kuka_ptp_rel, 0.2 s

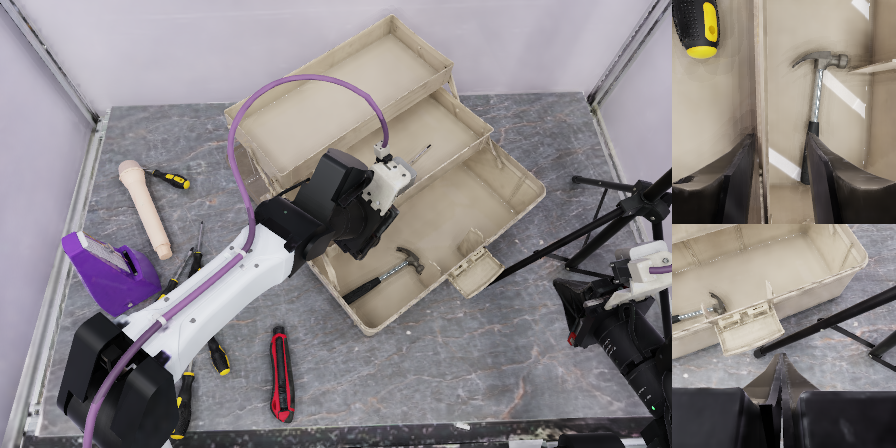R joints 0 28 40 -31 -12 -4, 229 -265 246, 92 22 -31, 23 -97 0, 0. L joints -39 107 87 -27 11 10, 364 -19 147, 40 -57 -71, -80 -60 3, 34. Camera 28 37 842, 45 0 -89, -3 -100 -1

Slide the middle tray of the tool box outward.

L: GRIP(32.8)
